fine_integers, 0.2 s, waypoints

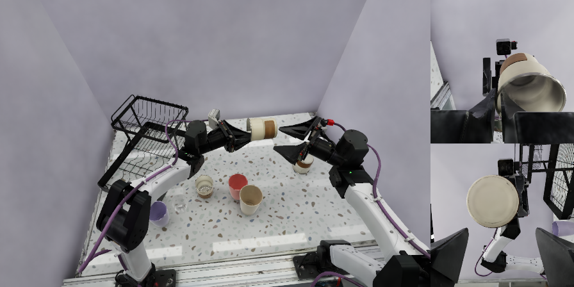R 309 -175 353, 70 72 -1, -3 1 -100, 87. L 353 -88 327, 33 -94 1, 0 1 100, 6. Camera -108 56 873, 63 -3 -78, -9 -100 -3
30931,-17450,35331,-14848,6279,-5826,8737,35280,-8826,32657,15485,2653,2673,611

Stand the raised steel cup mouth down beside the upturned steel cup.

33098,-16784,36365,-14851,6079,-6239,8838,35314,-8779,32655,15512,2567,2770,0
